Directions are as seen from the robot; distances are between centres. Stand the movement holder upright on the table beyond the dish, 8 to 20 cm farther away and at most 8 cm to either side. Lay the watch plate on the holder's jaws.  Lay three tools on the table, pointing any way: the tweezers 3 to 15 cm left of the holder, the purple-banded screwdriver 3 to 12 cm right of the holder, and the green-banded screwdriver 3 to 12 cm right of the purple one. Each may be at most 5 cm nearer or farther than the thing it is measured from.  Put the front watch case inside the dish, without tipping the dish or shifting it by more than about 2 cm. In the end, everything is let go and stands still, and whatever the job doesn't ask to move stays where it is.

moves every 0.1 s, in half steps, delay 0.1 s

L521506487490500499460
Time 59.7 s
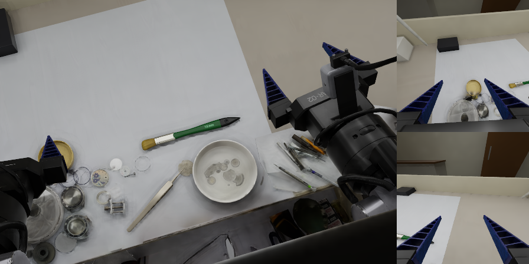C573 R535693342459527587590500543104e590655222 L430697308489558581599498515104e455660191

L543514475480502498460
L574518464468504495460e496502513
L589522456460504494480e488502526
L598520452457506495492
L600520453457504495500
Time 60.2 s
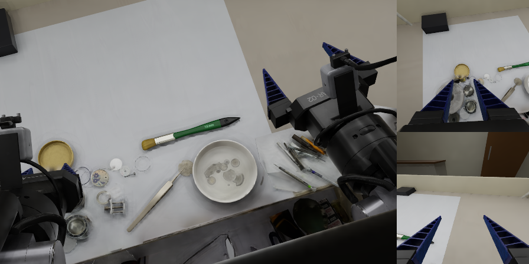C573 R535693342459527587590500543104e590655222 L447703297493581558599499514051e456660196

L592520457462504495500e499502552
L583520460464504495500e484498552
L560518466471506500500
L551512478480504498500
L525508487490500499500e490498518
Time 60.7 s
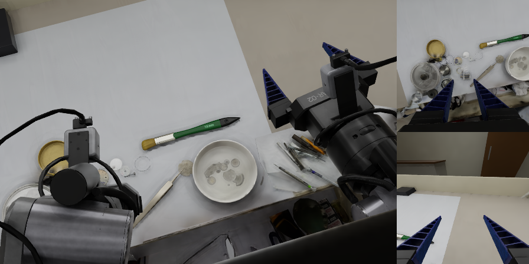C573 R535693342459527587590500543104e590655222 L466708287497594533599500511050e457661207

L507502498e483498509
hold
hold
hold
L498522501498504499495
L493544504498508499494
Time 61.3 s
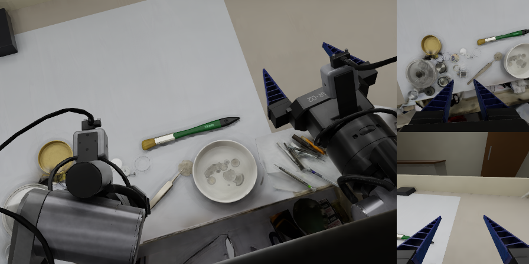C573 R535693342459527587590500543104e590655222 L467709287497595532599499510048e455660208

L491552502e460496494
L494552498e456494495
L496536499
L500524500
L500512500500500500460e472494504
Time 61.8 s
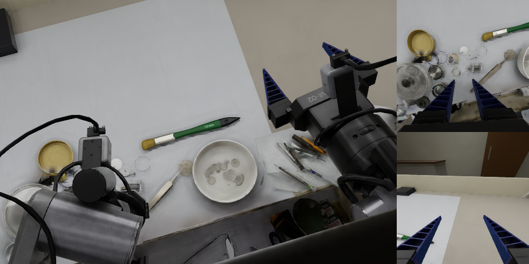C573 R535693342459527587590500543104e590655222 L465720288498595532600500508045e449659208

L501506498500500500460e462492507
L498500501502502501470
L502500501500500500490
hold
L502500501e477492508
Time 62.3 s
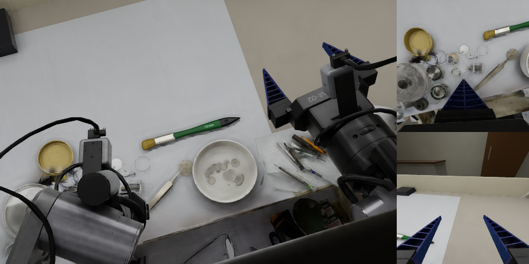C573 R535693342459527587590500543104e590655222 L465721287498595531600499508000e444658209

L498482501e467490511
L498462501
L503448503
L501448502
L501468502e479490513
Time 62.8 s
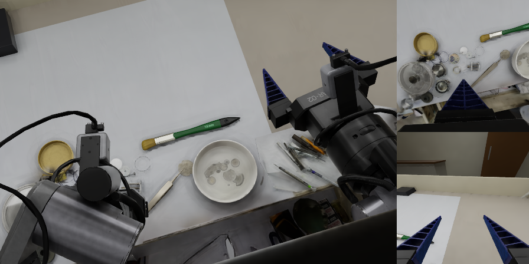C573 R535693342459527587590500543104e590655222 L465712287498595531600500508000e441657211

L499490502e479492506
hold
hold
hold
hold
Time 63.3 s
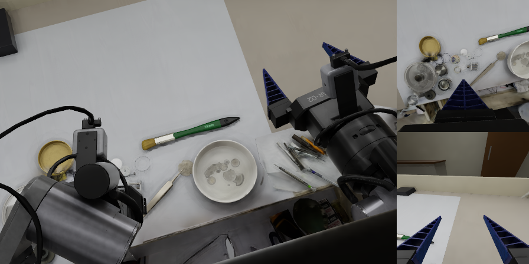C573 R535693342459527587590500543104e590655222 L465711288498595531600500508000e439656213

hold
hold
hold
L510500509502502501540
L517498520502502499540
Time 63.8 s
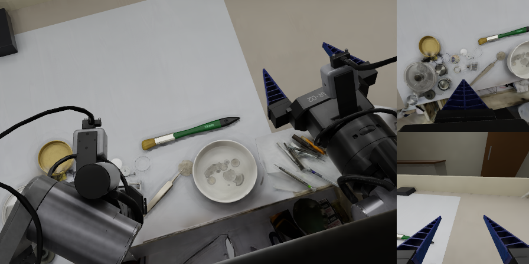C573 R535693342459527587590500543104e590655222 L466711288498595532600500508010e439656214

L520498525502504499539
L519500527502504501519e494490534
L522500525502504501507e491488537
L517500526
L510500514
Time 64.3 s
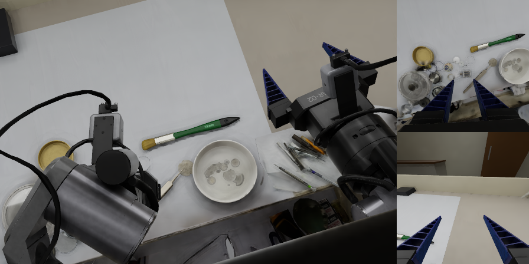C573 R535693342459527587590500543104e590655222 L471710295499594533600499505050e439655219

L505500506
hold
hold
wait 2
L498520499
L498538499500502500500
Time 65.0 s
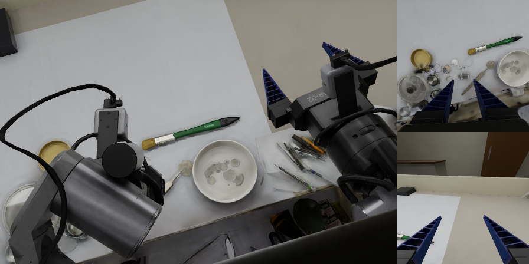C573 R535693342459527587590500543104e590655222 L472711296499594534600499505050e440654221

L499544496
L497540495498502501500
L499530498e491496502
L499522498e489496503
L498510499500502500460
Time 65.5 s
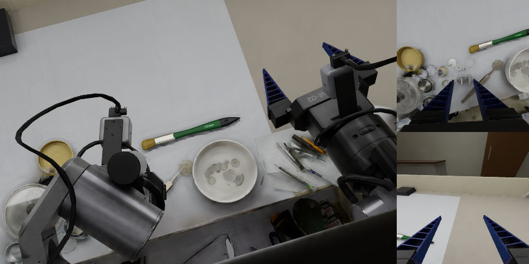C573 R535693342459527587590500543104e590655222 L471720296499594533600499504050e440655220

L501504498500500500460
L500502500500500500464
L500502500500500500467
L499504498500500500467
L499504498500500500467
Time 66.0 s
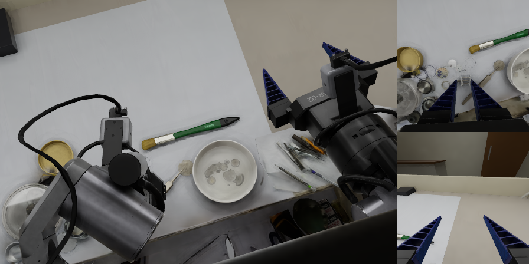C573 R535693342459527587590500543104e590655222 L472720296500594533600499503034e439654220

L499484498
L499464498e484490512
L501448502e483488516
L501446504
L501468502
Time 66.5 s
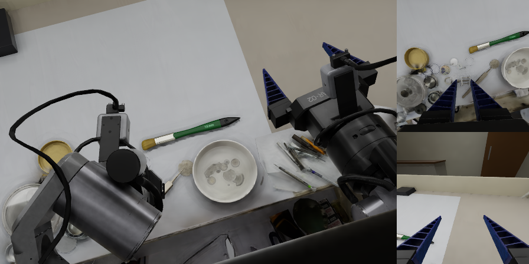C573 R535693342459527587590500543104e590655222 L472712295499594533600499503034e437653222

L499488504
hold
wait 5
L513498527500502500490
L525498556500504500490
L540498589500506500490
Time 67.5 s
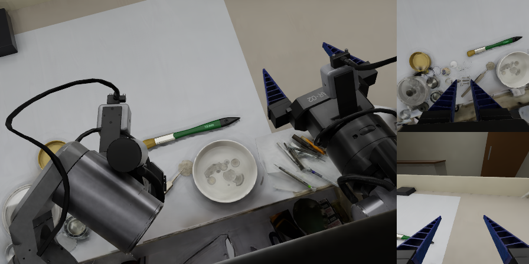C573 R535693342459527587590500543104e590655222 L474710301500594533600499502034e440650229

L545500608500506500490
L549498615502508501490e550448603
L545500612499508502490e555434602
L533516591499506502490
L525532568
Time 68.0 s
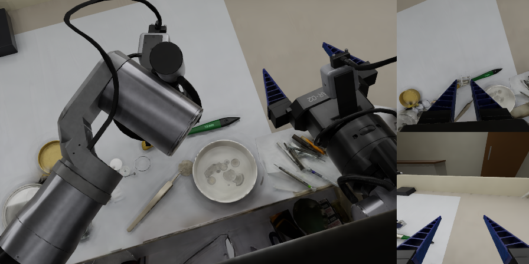C573 R535693342459527587590500543104e590655222 L487710328503594534600499495034e452641249

L508544530
L500544508
L495536496e500490508
L499522498e495486511
L495508503501502504515
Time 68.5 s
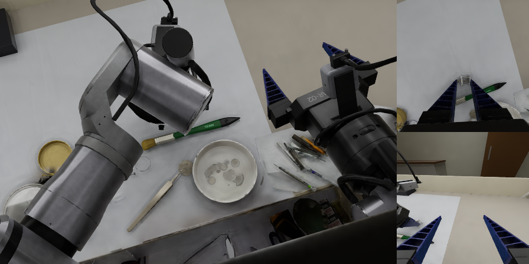C573 R535693342459527587590500543104e590655222 L488719332503594533600498495034e459636255

L498504501501502502515
L500502500500502500513
hold
hold
hold
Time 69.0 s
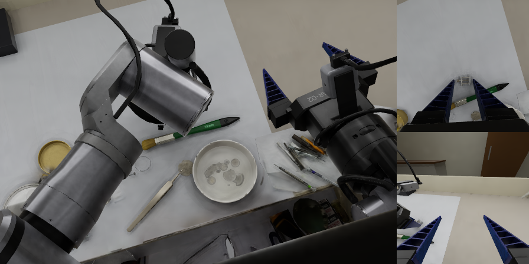C573 R535693342459527587590500543104e590655222 L488720332503594533600499495047e456635255

hold
L500474500
L501448498
L500448465500518500476
L500460431500538500476
L496486396498552499487e397522446
L500496383500558500500e400516438
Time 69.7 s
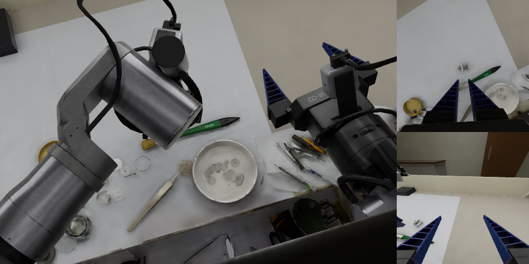C573 R535693342459527587590500543104e590655222 L486710320510594531596499472024e443637249

L494504381499558502500
L501504387498554499500
L498502416498540499500
L501502434498532499500
L502500465499516498500
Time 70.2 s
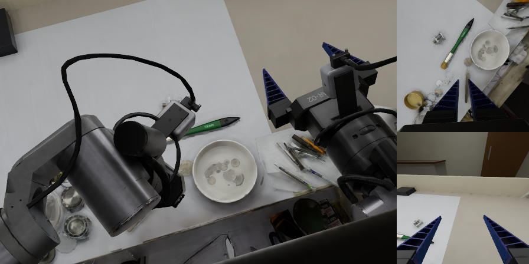C573 R535693342459527587590500543104e590655222 L484711296520595524576500435024e427639238

L502502486
hold
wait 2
L501520498
L499540498
L497546495499498502500
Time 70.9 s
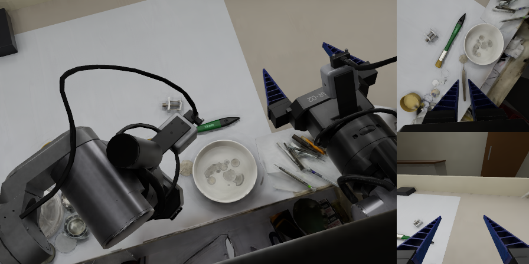C573 R535693342459527587590500543104e590655222 L485714295522595524575499434024e425639235

L497540495
L501530496
L499522498
L501512498500500500495
L499506498500500500495
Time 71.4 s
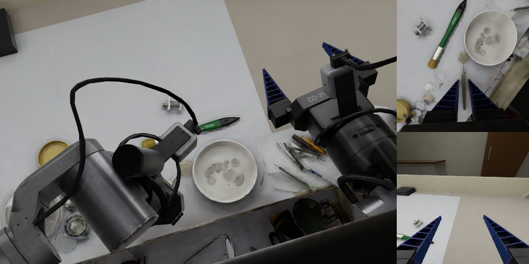C573 R535693342459527587590500543104e590655222 L484721294521595524576499435022e427642234

L499502498500500500494
L498500499499500502494
L500500500499500502494
L500500500500500500494
L498500499500500500495
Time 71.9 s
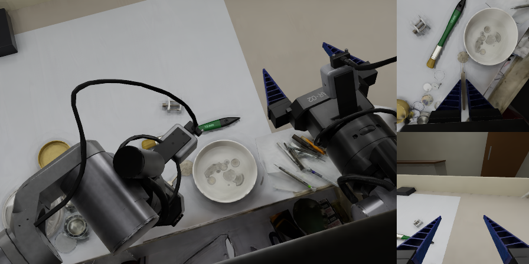C573 R535693342459527587590500543104e590655222 L485721294521595524576499435012e427642234

L500500500500500500495
L500500500500500500495
L500500500500500500495
L500500500500500500495
L500480500500500500507
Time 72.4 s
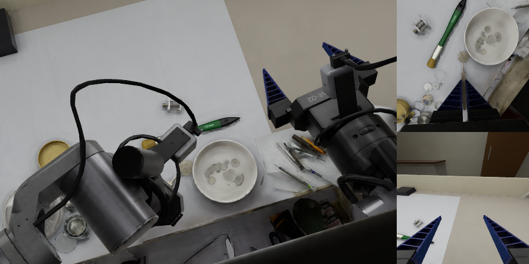C573 R535693342459527587590500543104e590655222 L484721294521595524576499435010e427641234

L500462500
L503448505
L501448502
L501468502
L501488502
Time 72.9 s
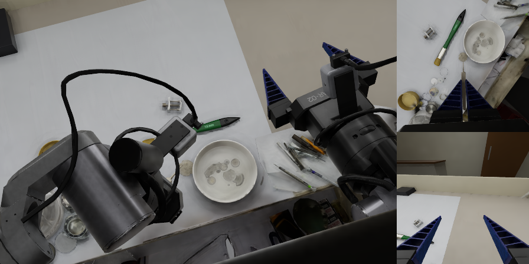C573 R535693342459527587590500543104e590655222 L484711294521595524576499435010e425639236

hold
hold
L489498524500488500500
L479498548500476500500
L464498579500462500500
L454500597500454500500
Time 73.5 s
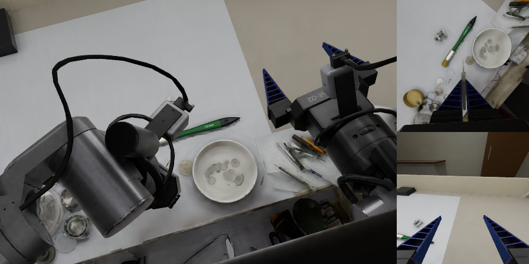C573 R535693342459527587590500543104e590655222 L481711302518595526585499447010e428638239

L447498605501450502500
L449498606502448501500
L453500601500450500500
L452502596500452500500
L465520569500466500500
